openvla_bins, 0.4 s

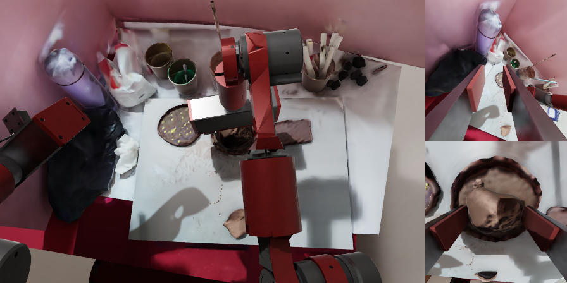R 50 -23 734, 9 31 95, 99 -16 -5, 72. L -224 -25 521, 7 -40 91, 77 -56 -31, 23. Camera 731, -10 -31 -95

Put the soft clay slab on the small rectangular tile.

125 119 99 127 127 126 211 128 128 128 128 128 128 62
